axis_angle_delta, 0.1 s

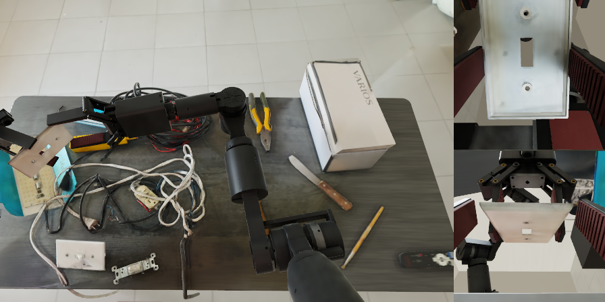R 474 66 246, -24 97 0, 0 0 -100, 84. L 430 91 246, -33 -94 0, -1 0 100, 69. Camera 174 -272 764, 45 0 -89, 1 -100 0

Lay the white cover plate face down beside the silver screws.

right position: 0.1 -0.6 0.0; rotation: -1.00 -0.01 -0.05 0.4; gripper: 8.6
left rotation: -0.18 0.74 -0.65 0.1; gripper: 2.8
